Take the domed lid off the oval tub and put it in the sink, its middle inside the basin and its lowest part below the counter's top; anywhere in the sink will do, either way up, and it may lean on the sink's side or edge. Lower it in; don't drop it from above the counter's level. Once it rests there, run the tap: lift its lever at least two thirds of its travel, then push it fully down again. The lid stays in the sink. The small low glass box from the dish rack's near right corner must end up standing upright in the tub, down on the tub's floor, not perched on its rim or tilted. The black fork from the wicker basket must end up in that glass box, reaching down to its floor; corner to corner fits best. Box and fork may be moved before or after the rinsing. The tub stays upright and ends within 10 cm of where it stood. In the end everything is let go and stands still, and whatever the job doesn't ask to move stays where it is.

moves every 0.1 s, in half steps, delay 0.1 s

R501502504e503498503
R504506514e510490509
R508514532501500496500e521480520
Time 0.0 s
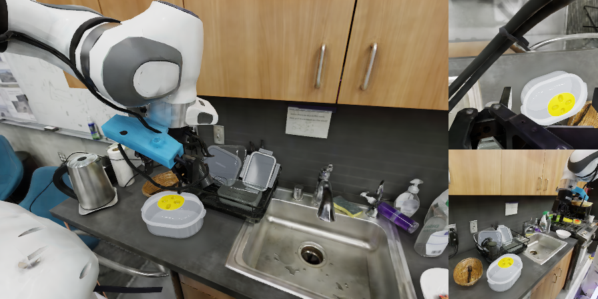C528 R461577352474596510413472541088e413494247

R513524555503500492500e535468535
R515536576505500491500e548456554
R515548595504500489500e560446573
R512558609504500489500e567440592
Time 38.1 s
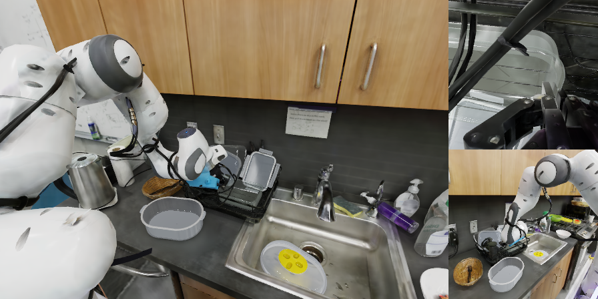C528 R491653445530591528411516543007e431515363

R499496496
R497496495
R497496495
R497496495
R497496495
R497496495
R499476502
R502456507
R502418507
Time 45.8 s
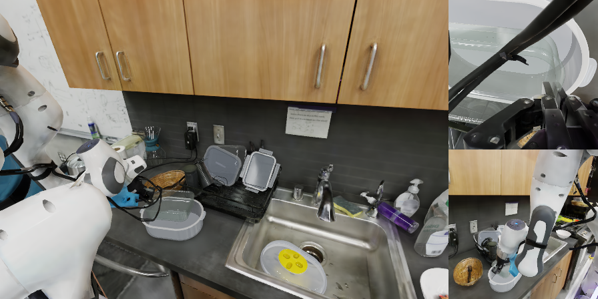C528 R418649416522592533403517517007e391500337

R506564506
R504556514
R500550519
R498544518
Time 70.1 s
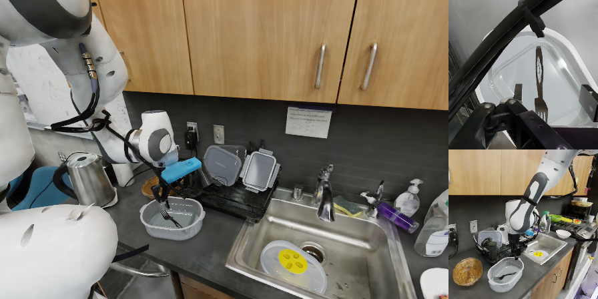C528 R447634405504600495427500431079e429486331

R492482479502504501513
R492498485
R495504490
R496502494
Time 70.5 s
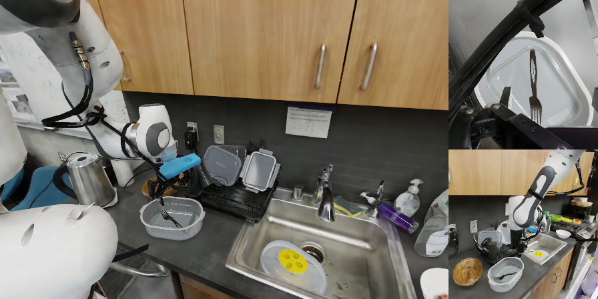C528 R447633403504600495427499432088e430483326

hold
hold
hold
hold
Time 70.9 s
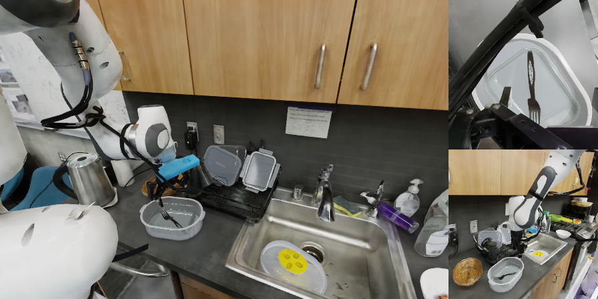C528 R446633402504600494426499433088e430483326

hold
hold
hold
hold
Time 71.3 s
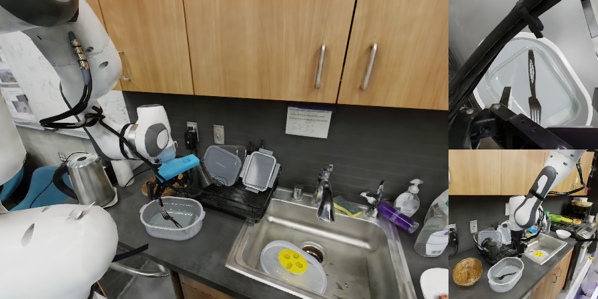C528 R446633402504600496426500433088e430483325

hold
hold
hold
hold
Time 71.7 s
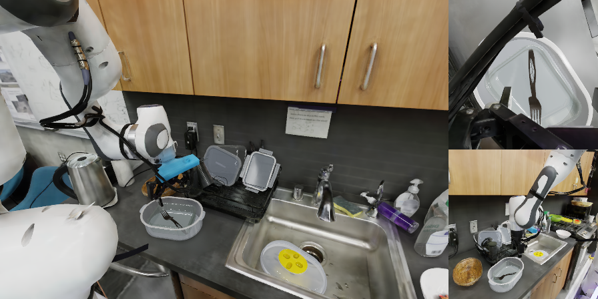C528 R446633402504600496426500433088e430483325

hold
hold
hold
hold
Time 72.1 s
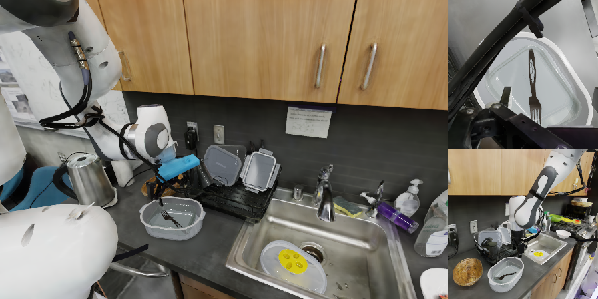C528 R446633402504600496426500433088e430483325

hold
hold
hold
hold
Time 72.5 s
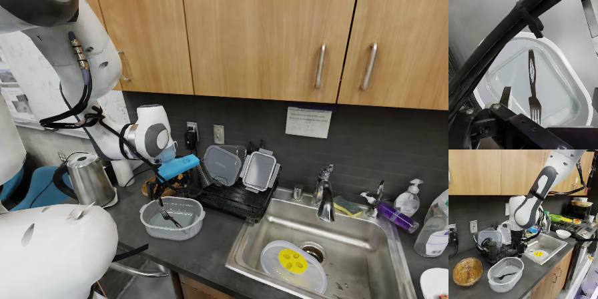C528 R446633402504600496426500433088e430483325

done
